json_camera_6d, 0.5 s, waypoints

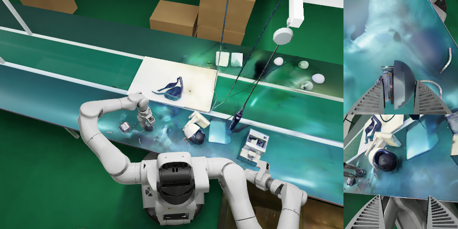R 369 314 1184, -50 -13 85, 73 46 50, 86. L -180 80 1457, 1 50 87, -76 57 -32, 60. Camera 1368, -1 -49 -87
{"right": {"position": [0.369, 0.314, 1.184], "rotation": [0.454, -0.881, 0.134, 0.734, 0.455, 0.503], "gripper": 0.086}, "left": {"position": [-0.180, 0.080, 1.457], "rotation": [0.651, 0.657, -0.379, -0.759, 0.568, -0.319], "gripper": 0.060}}

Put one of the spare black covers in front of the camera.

{"right": {"position": [0.369, 0.314, 1.184], "rotation": [0.454, -0.881, 0.134, 0.734, 0.455, 0.504], "gripper": 0.087}, "left": {"position": [-0.174, 0.061, 1.418], "rotation": [0.651, 0.657, -0.379, -0.759, 0.567, -0.320], "gripper": 0.053}}
